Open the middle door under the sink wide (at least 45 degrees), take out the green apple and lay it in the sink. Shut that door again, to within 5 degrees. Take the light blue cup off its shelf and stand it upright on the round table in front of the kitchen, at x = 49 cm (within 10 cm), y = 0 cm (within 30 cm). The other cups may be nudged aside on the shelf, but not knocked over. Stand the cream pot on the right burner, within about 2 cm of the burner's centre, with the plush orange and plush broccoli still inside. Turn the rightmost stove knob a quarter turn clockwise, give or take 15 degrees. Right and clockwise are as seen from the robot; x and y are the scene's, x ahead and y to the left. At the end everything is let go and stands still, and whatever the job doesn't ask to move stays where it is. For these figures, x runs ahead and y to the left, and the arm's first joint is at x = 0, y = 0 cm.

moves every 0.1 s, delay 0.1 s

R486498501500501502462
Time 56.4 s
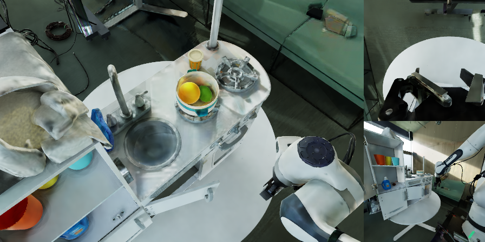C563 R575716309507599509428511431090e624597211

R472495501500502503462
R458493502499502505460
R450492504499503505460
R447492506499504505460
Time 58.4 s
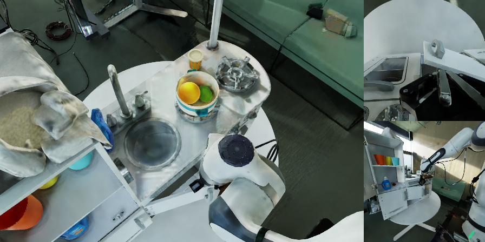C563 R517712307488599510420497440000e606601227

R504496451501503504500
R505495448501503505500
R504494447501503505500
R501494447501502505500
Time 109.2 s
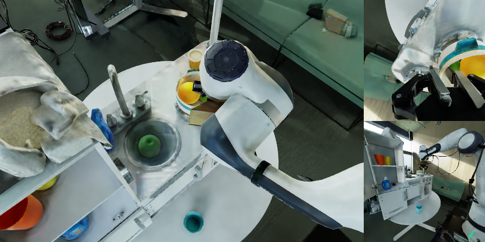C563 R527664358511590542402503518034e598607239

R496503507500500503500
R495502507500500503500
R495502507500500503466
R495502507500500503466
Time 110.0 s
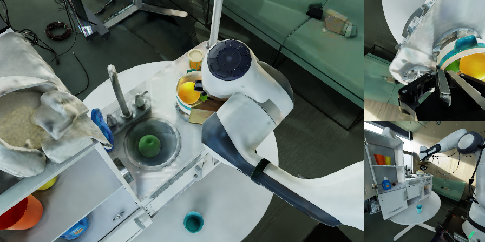C563 R526664360508590543402500518005e598607240

R498502501
R499502501
hold
hold
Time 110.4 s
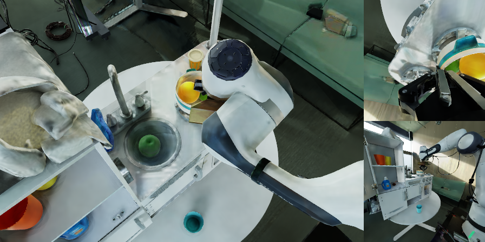C563 R526664360508590543402499518005e598607240

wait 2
R500495500
R500488500
R500481500
R500475500
R501476499
R502480498
R502486498
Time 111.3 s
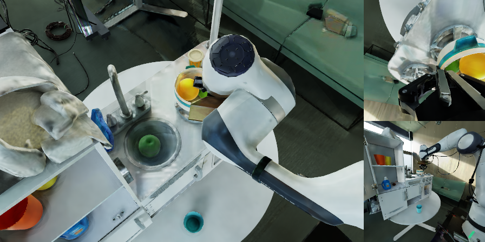C563 R525661361506590544402498518005e598607240

R503489497
R503490497
R503490497
R502490498
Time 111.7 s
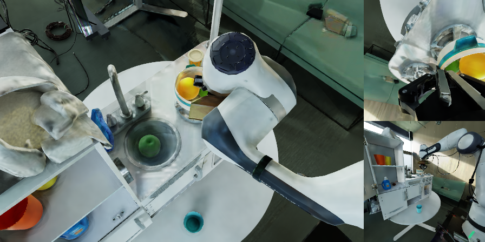C563 R526660361507590543402499519005e598607240

R500493498
R499497499
R498500499
R498502499
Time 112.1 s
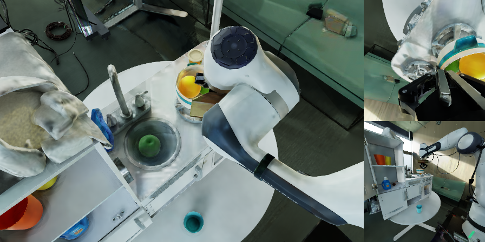C563 R526658360508590543402500519005e597608240

hold
hold
hold
hold
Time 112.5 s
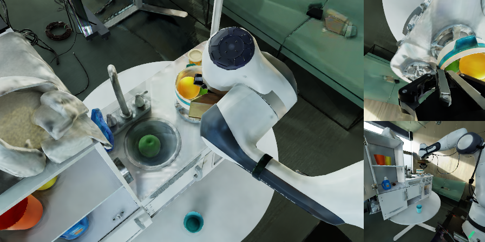C563 R525658360508590542402500518005e597608241

hold
R511499509
R522499518
R532499527
R537499533
R537499535
R534500535
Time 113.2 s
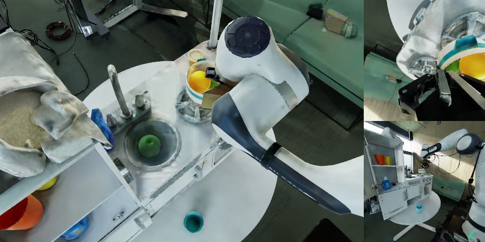C563 R535658366509591541402501520005e599608242

R531500536
R530501537
R530501537
R531501538
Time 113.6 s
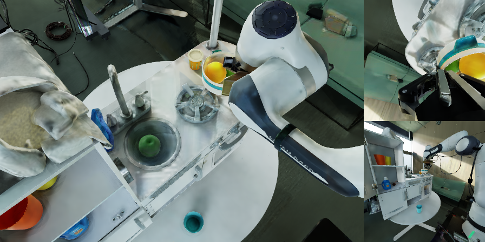C563 R546658374509591541402501520005e601608245

R531500538
R531500539
R523506532
R516512526
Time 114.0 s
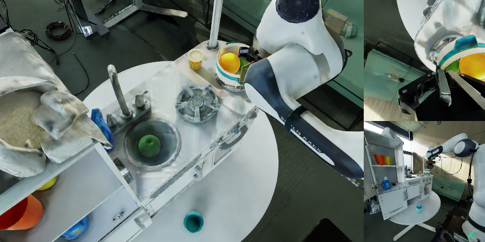C563 R557658383509591541402501520005e602610248

R506517517
R499519510
R497517506
R498514504
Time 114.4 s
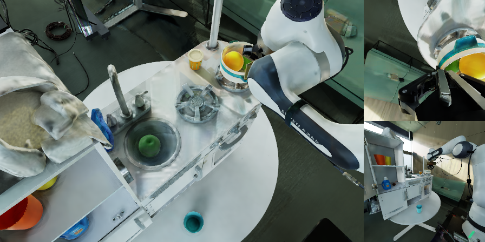C563 R559663387509591541402501519005e602611251

R500509502
R501505501
R501505501
R501505501
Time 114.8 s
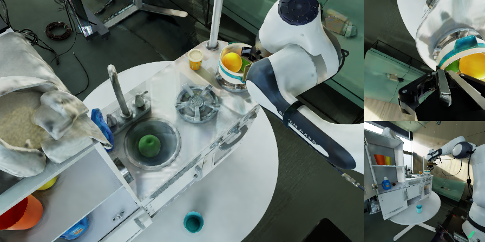C563 R559664387509591541402501519005e602612251

R501505501501500501522
R502505500501500501522
R503504498500500500520
R503501498500500500511
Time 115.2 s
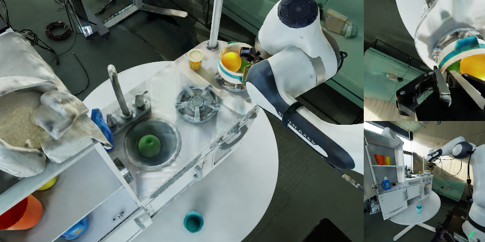C563 R559666388508590542402500518020e602612251

R502498497
R501496497
R500496498
R500498499
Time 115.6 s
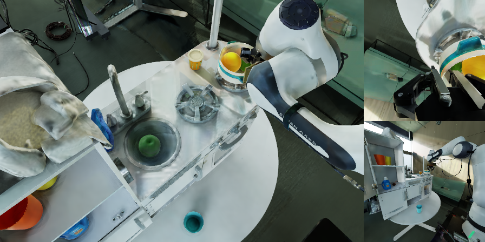C563 R559666388508590542402500518026e602611251

hold
hold
hold
hold
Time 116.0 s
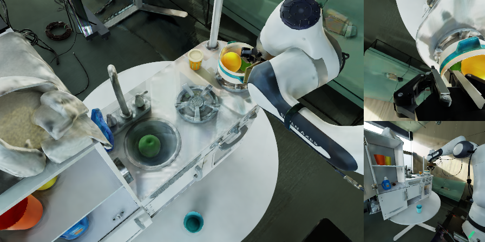C563 R559665387508590542402500518026e603611250

R500488500
R501475499
R502463498
R503456497
R502466497
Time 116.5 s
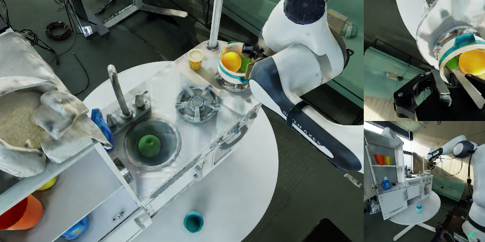C563 R559660387507590543402499519026e603611250

R501480499
R500493500
hold
hold
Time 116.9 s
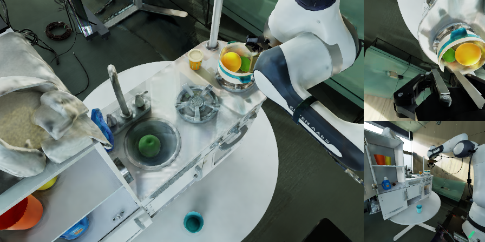C563 R560653386507590544402499519026e603610249

hold
R500500503
R499499504
R499500504
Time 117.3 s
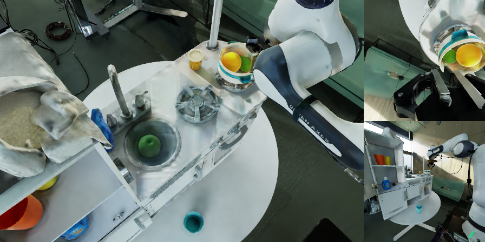C563 R560653386508590542402500518026e603611250

R499500503
hold
hold
hold
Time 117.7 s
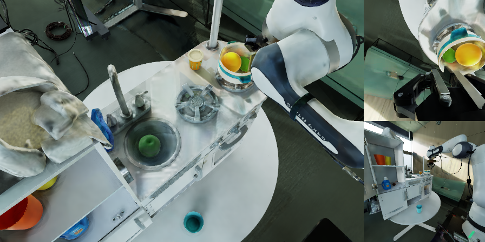C563 R559653387508590542402500518026e602612251

hold
R502500499
hold
hold
hold
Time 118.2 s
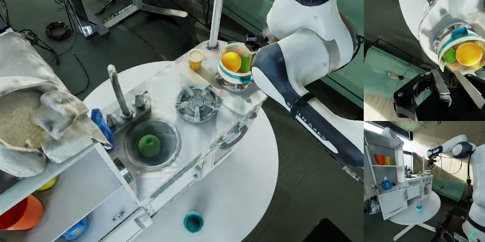C563 R560653387508590542402500518026e602612251

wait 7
R502503494500499508500
R505507490500498516500
R509508487500497523500
R513509484501496525500
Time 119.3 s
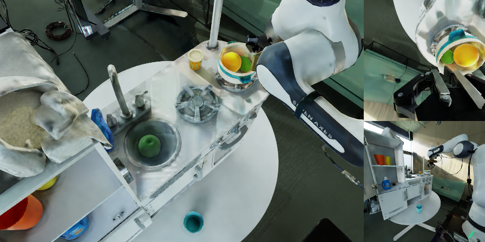C563 R559654386499591541402491517026e604610249

R514509480501496526500
R512510478501496526500
R511511477501497526500
R511511479501497526500
